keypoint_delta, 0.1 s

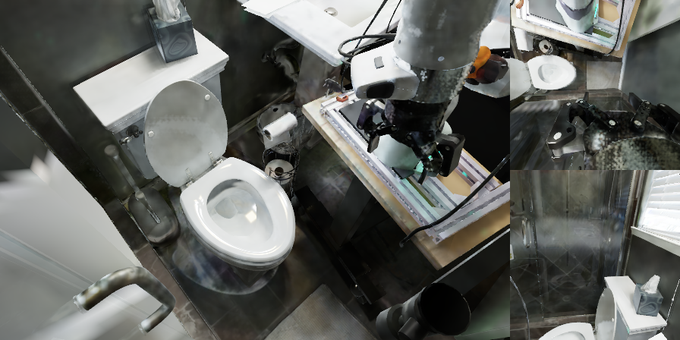R 233 455 293, 14 98 -11, 66 -17 -73, 91. Camera 1161, 0 85 53, 100 0 0

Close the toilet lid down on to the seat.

R490502507522494475479505523
